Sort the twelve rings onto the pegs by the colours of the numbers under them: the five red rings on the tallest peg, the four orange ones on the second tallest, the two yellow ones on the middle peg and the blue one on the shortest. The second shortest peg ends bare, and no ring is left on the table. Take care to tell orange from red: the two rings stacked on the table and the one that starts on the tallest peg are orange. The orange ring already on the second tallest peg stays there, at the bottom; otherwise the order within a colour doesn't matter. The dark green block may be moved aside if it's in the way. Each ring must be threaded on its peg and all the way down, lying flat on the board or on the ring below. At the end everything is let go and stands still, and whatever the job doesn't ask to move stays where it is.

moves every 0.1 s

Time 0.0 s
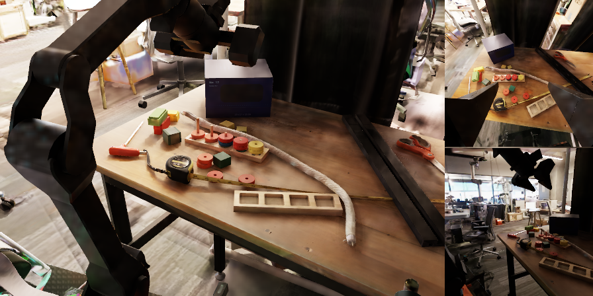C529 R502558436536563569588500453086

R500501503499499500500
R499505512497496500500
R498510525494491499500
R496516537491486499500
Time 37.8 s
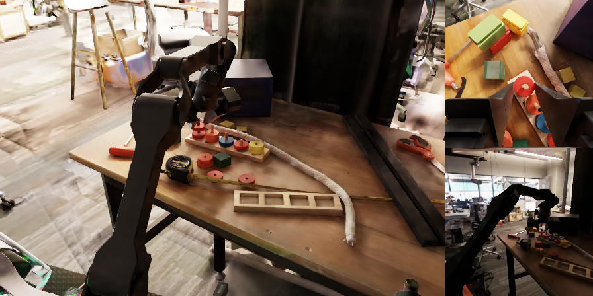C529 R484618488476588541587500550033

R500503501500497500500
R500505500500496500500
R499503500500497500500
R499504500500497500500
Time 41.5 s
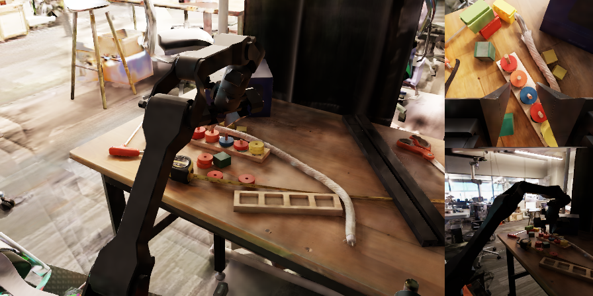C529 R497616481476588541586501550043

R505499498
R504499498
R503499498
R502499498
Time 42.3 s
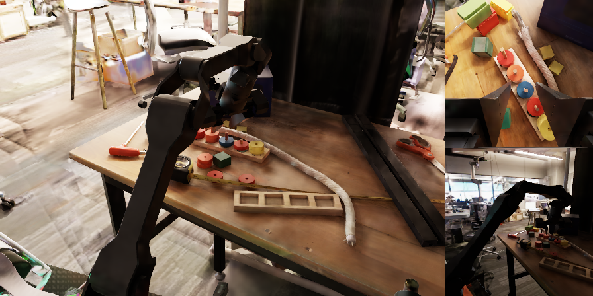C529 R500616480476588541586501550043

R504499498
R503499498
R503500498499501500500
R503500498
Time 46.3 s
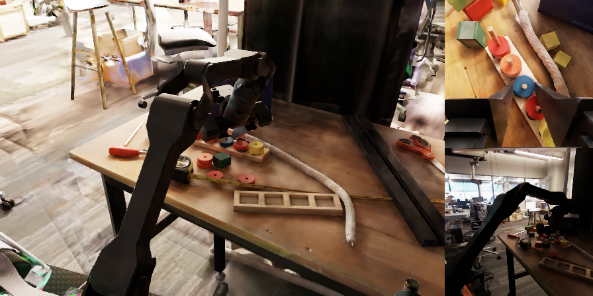C529 R502624479476588540587501550033

R501499500501500500494
R500501500500500500494
R499500500500500500494
R500493500500500500504
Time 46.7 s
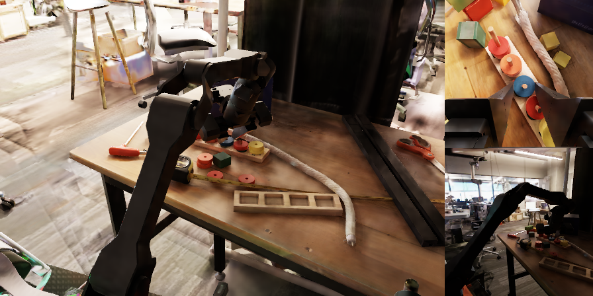C529 R502624479476588541587501550033

R500487500
R500481500
R500482499
R499483500
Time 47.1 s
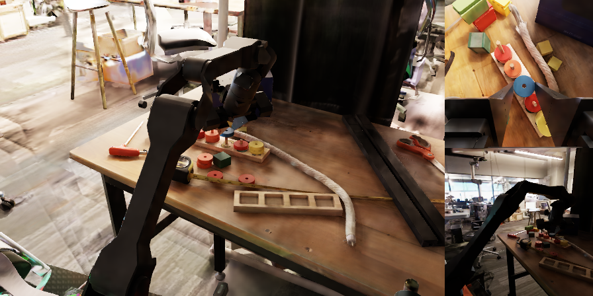C529 R502617479476588541587501550033

R498483501
R494487503500502500500
R489490506500503500500
R491495505
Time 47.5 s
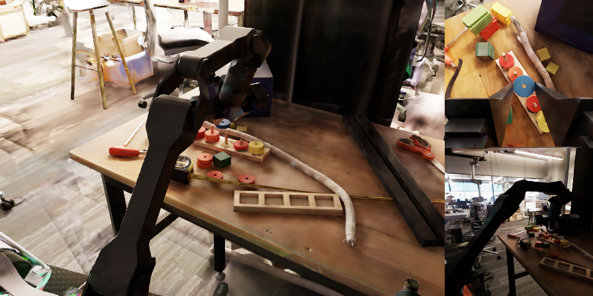C529 R499612480477588541588501548033

R493497504
R495500502
R496500502
R496500503
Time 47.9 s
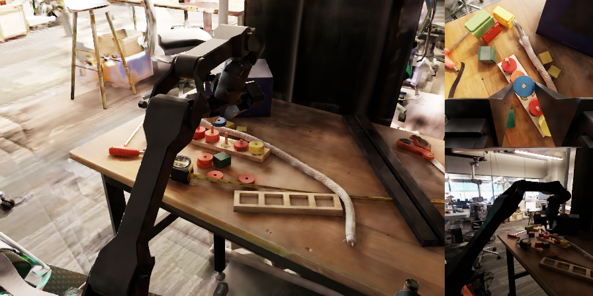C529 R497612481477588541588501548033

R496499502
R497499502
R497501501
R498502502
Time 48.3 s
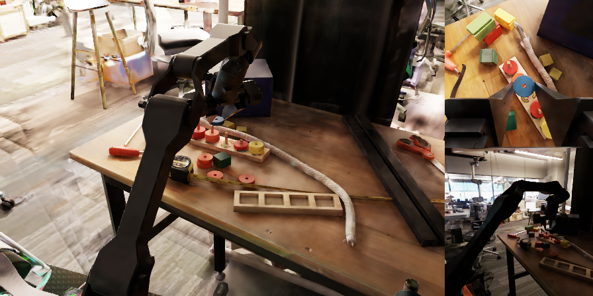C529 R496612482477588541588501548033

R497502502
R497501502
R496501502500501500500
R496502502
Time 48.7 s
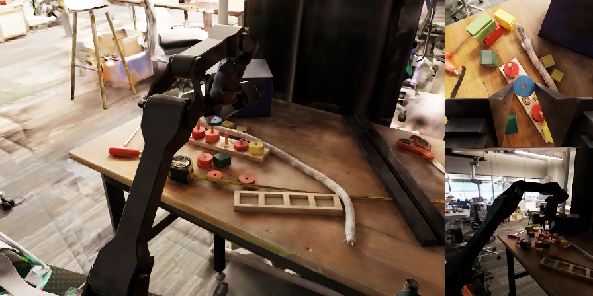C529 R495612483477588541588501547033

R496502502
R497500502
hold
hold
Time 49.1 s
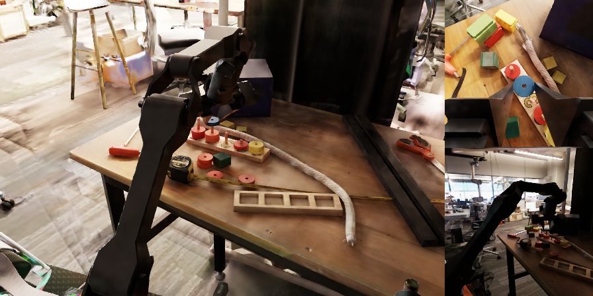C529 R493613484477588541588501547033

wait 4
R500501499
hold
R500502500
R499503500
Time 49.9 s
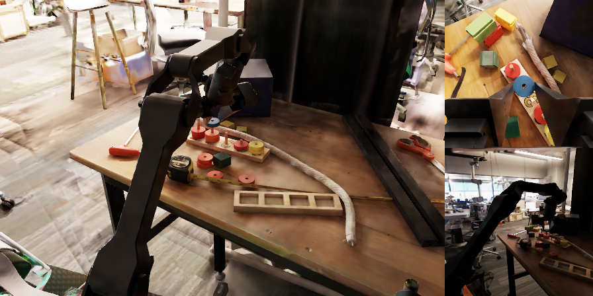C529 R494613483477588541588501547033

R499504501
R500504501
R500504500
R500504500
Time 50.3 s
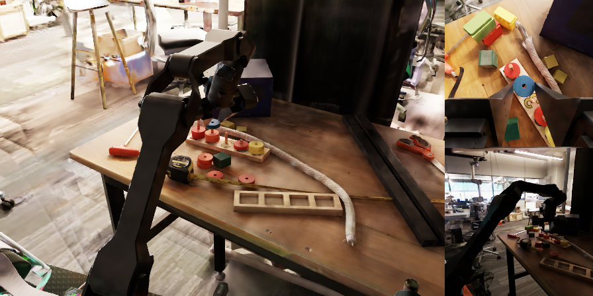C529 R494614483478588542588500547033

R500504500
R500505500
R500507500
R500507500
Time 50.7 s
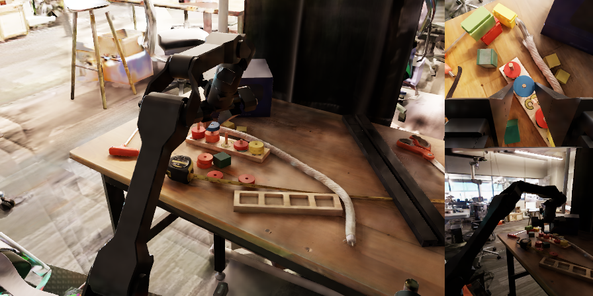C529 R493616483477588541588501547033

R500505500
R500504500
R500504500
R500504500
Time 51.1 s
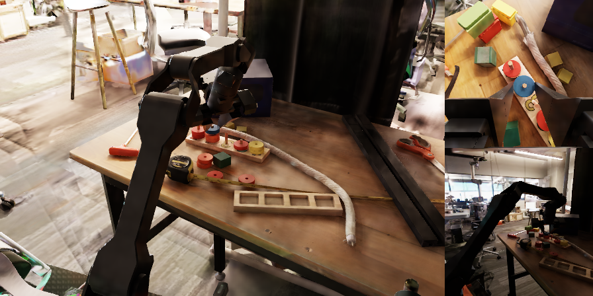C529 R493618483477588541588501547033

R500504500
R500502500
hold
hold
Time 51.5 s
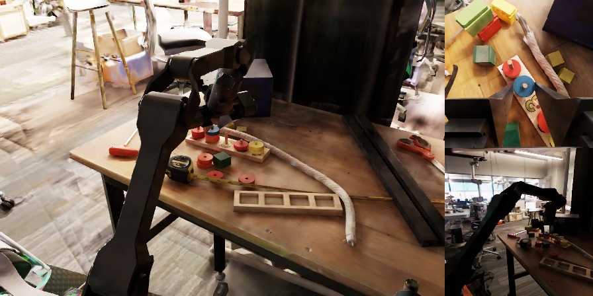C529 R493619483477588541588501547033

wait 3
R500500500500501500514
R500500501500501500512
R500500500500500500507
R501500500500500500495
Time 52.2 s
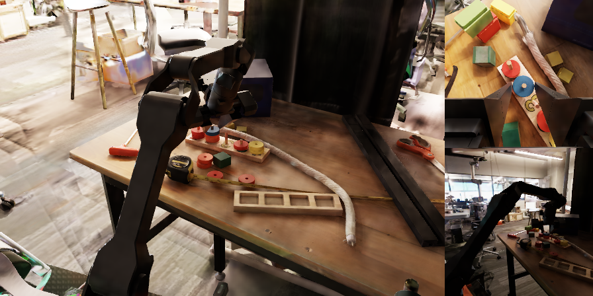C529 R494619483478588542589501546041

R500501500
hold
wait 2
R502491499
R504482498
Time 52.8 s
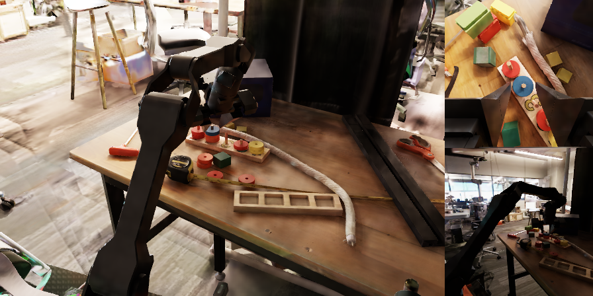C529 R494617483478588541589501546042

R502486498
R501495499
hold
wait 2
R517503493
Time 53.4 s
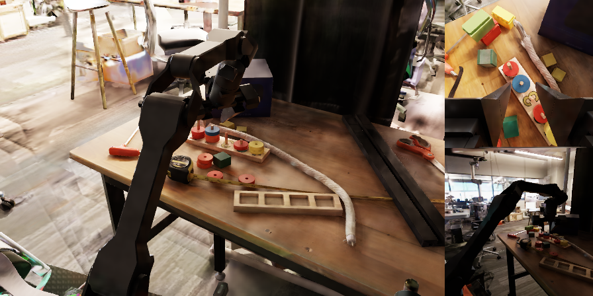C529 R495614483478588542589501546042

R554508474500502500500
R581511457500504500500
R569509459500504500500
R531503480
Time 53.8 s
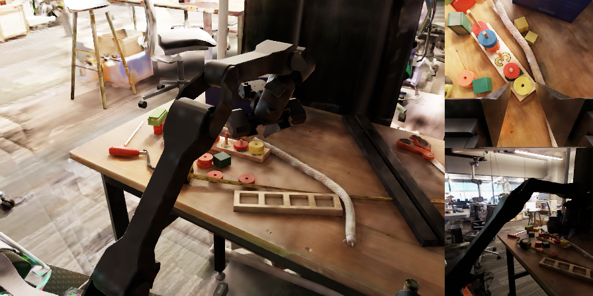C529 R521617469480588543591501542042

R503501497
R497500501
hold
hold
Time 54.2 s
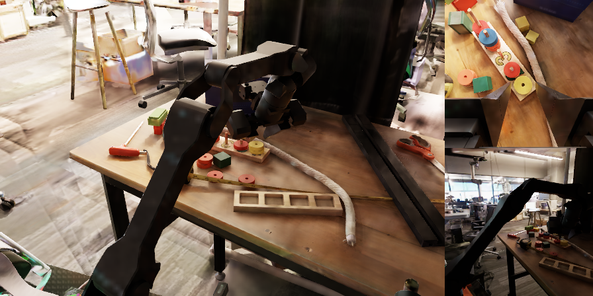C529 R520617469479588543590501543042

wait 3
R500501501
R500504501
R500504501
R500505501
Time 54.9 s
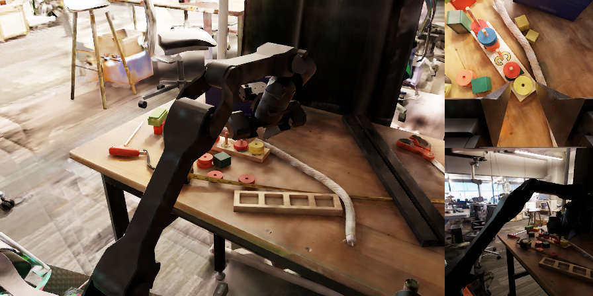C529 R520619469479588543591501542042

R499504500
R500504500
R500504500
R500504500
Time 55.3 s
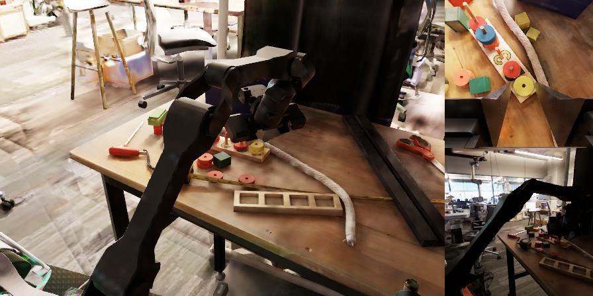C529 R520620469479588543591501542042

R500505500
R500504500
R500503500
hold
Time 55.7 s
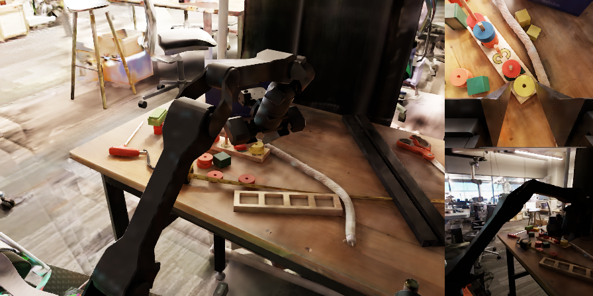C529 R520622469479588543591501542042

hold
hold
R500500500500500499484
R500500500500500500484
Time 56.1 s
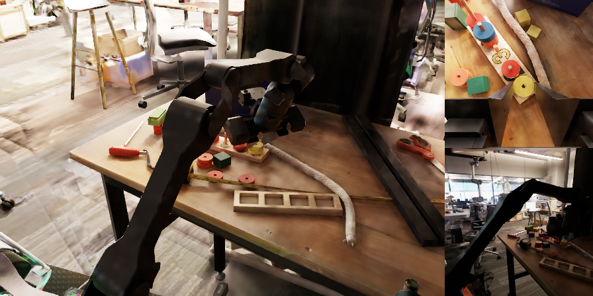C529 R520621469479588543591501543034

R500500500500500500493
R501499501500500500494
R500500501500500500494
R500500500500500500494
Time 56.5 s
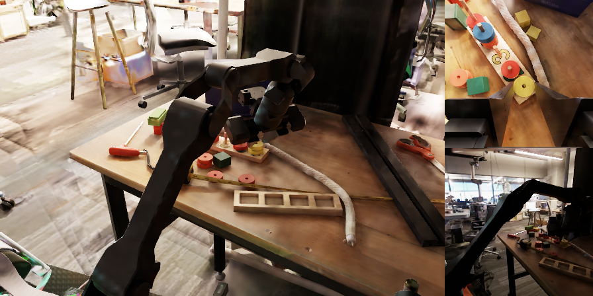C529 R520621469479588543590501543033

R499495500499500500504
R498486501
R494484503
R490487505
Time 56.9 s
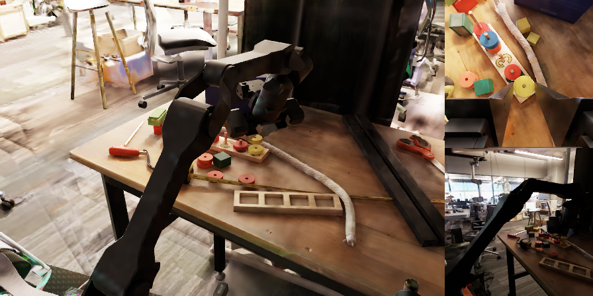C529 R519617470479588543591501542033

R488492507
R487495507
R491497505
R491496504
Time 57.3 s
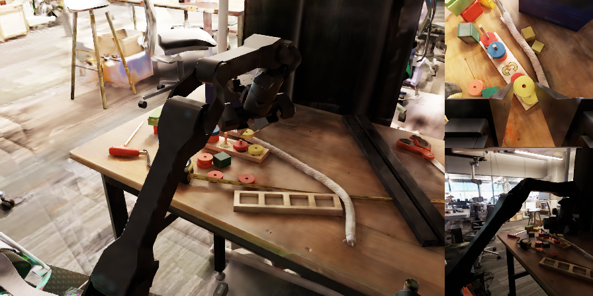C529 R514615472479588542590501543033

R490497505
R490498505
R490499505
R491500504
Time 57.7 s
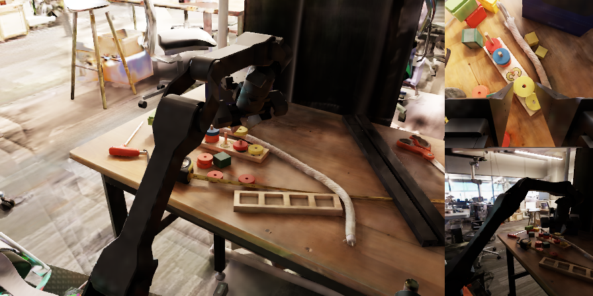C529 R510614474479588542590501543033

R492500504
R494500504
R494500504
R494499503
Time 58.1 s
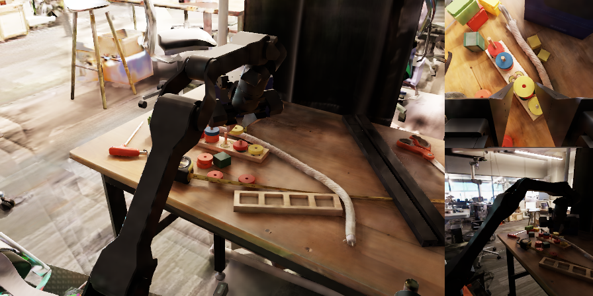C529 R508614476479588542591501543033

R494501503
R495501503
R496500502
R496500502
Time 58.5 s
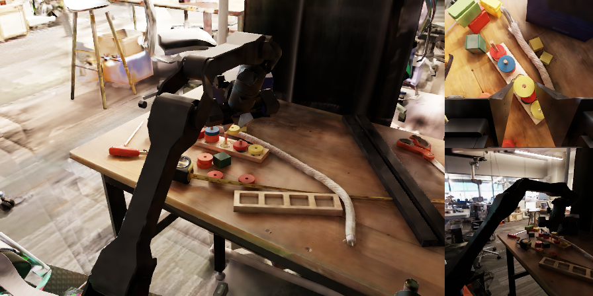C529 R506615477479588542590501543033

R496501501
R497500501
R497500501
R496501502
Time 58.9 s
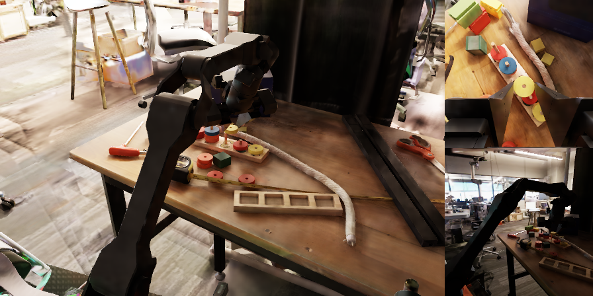C529 R505615477480588542591501542033

R496501502
R496501502
R496501502
R496501502
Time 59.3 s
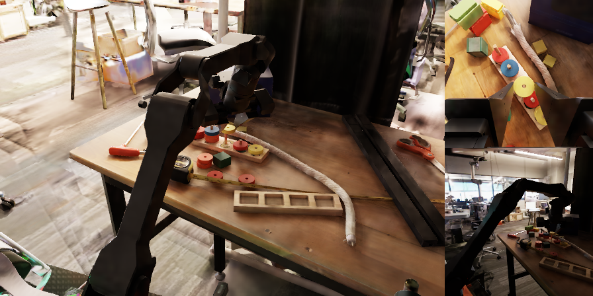C529 R503615478480588542591501543033

R496501502
R498500501
hold
hold
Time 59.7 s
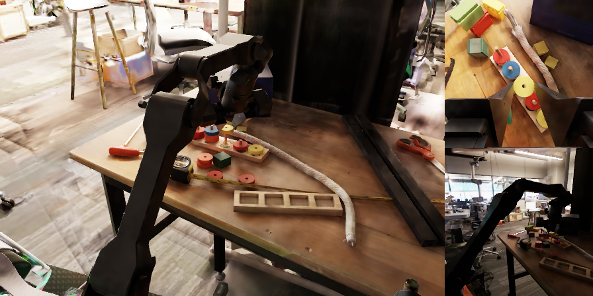C529 R502615479480588542590501543033

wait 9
R499500500
R499501501
R499503500
R499504500
R499504500
R499503500
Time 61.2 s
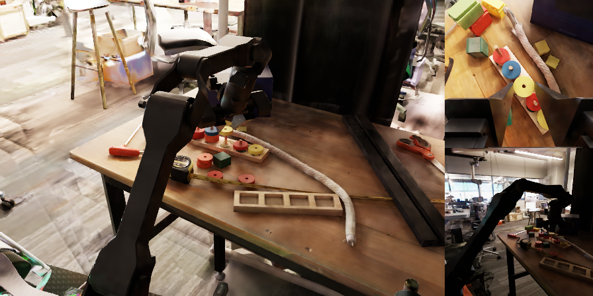C529 R502617479480588542590501543033

R500503500
R500503500
R500504500
R500505500
